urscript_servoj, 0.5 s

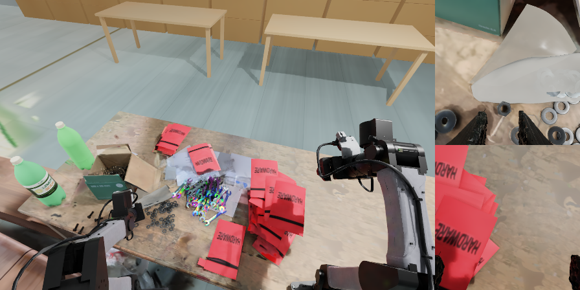R joints -13 76 99 -84 -7 -12, 274 -347 323, 50 2 -87, 1 -100 -1, 94. L joints 9 77 26 1 -7 -8, 312 378 46, 61 21 -76, 32 -95 1, 26. Camera -123 46 867, 70 -3 -71, -5 -100 0
servoj([-0.2224, 1.3265, 1.7284, -1.4657, -0.1254, -0.2047]) # right
rq_move(0) # right
servoj([0.1623, 1.3519, 0.4594, 0.0229, -0.1149, -0.1363]) # left
rq_move(184) # left

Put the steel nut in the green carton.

servoj([0.1738, 1.4477, 0.4744, 0.0827, -0.1028, -0.1169]) # left
rq_move(181) # left
